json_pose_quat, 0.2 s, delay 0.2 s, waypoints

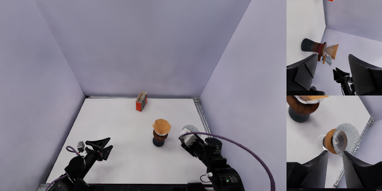R 213 -282 256, 80 23 -55, 54 -67 51, 30. L 211 168 216, 92 -34 -20, 23 6 97, 66. Camera -46 -31 876, 69 1 -72, 2 -100 0
{"right": {"position": [0.213, -0.282, 0.256], "rotation": [0.090, 0.786, 0.395, 0.467], "gripper": 0.030}, "left": {"position": [0.211, 0.168, 0.216], "rotation": [0.542, 0.605, 0.484, 0.325], "gripper": 0.066}}

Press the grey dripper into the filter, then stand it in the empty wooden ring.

{"right": {"position": [0.208, -0.280, 0.258], "rotation": [0.085, 0.790, 0.397, 0.459]}, "left": {"position": [0.210, 0.168, 0.215], "rotation": [0.541, 0.606, 0.484, 0.325]}}
